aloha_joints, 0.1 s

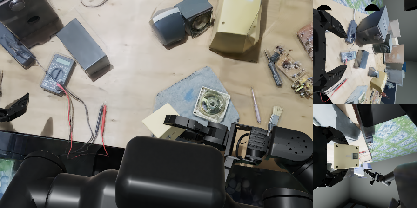R joints 16 -58 25 -124 53 -37 11, 206 -2 116, 13 93 -35, 20 32 93, 91. L joints 36 10 61 -133 5 39 -75, 260 448 147, 73 -32 -61, -38 -92 3, 108. Camera 97 16 1103, 17 2 -99, 14 -99 0
[0.627, 0.173, 1.061, -2.326, 0.091, 0.677, -1.306, 1.00, 0.284, -1.007, 0.439, -2.158, 0.926, -0.648, 0.192, 0.84]

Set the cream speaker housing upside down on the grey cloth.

[0.627, 0.173, 1.061, -2.326, 0.091, 0.677, -1.306, 1.00, 0.288, -0.976, 0.431, -2.127, 1.122, -0.696, -0.013, 0.60]
